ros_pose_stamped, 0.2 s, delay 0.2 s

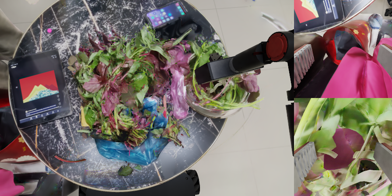R 581 -223 73, 21 5 -98, 21 -98 -1, 63. L 401 411 164, 31 0 -95, -95 -3 -31, 70. Camera 360 18 648, 26 -7 -96, -6 -100 5
right_pose: {position: {x: 0.5809, y: -0.2226, z: 0.0726}, orientation: {x: -0.989, y: -0.104, z: -0.106, w: 0.014}}
right_gripper: {position: 0.0628}
left_pose: {position: {x: 0.4008, y: 0.4111, z: 0.1638}, orientation: {x: -0.708, y: 0.689, z: -0.113, w: 0.108}}
left_gripper: {position: 0.0700}

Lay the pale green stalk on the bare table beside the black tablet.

right_pose: {position: {x: 0.5903, y: -0.1985, z: 0.1232}, orientation: {x: -0.978, y: -0.146, z: -0.144, w: 0.038}}
right_gripper: {position: 0.0237}
left_pose: {position: {x: 0.4009, y: 0.4089, z: 0.1630}, orientation: {x: -0.708, y: 0.689, z: -0.113, w: 0.108}}
